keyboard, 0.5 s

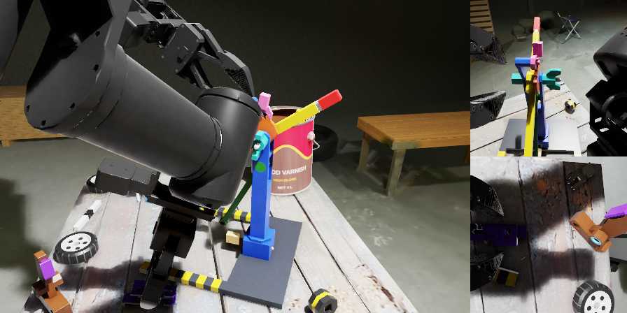R -141 445 434, -37 93 -1, -4 -1 100, 49. L 13 167 601, 71 63 -31, -60 77 20, 39. Camera 467, 0 41 91, 100 0 0

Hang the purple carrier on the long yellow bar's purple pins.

R> d1 x49
